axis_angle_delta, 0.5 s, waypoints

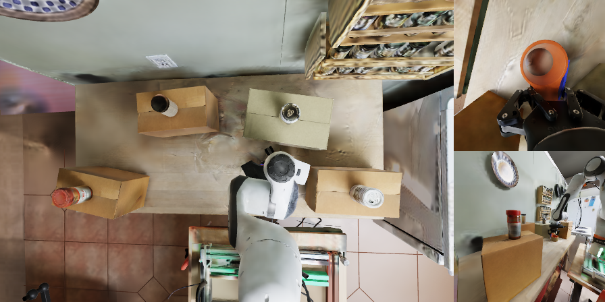R 406 -38 27, -2 -1 -100, 88 48 -2, 58. Camera 449 -2 1062, 1 14 -99, 0 -99 -14

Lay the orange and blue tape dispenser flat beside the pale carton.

position: 0.2 0.2 0.1; rotation: 0.53 -0.38 0.76 1.6; gripper: 1.7
